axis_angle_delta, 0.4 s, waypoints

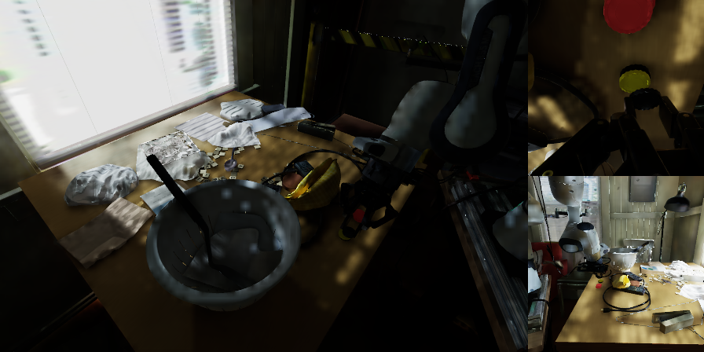R 373 51 42, 29 45 -85, -84 54 0, 29. Camera 479 472 530, 18 -73 -65, -97 -25 1

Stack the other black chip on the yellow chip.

position: 0.5 -0.9 -0.9; rotation: 0.01 0.00 -1.00 2.0; gripper: 0.0
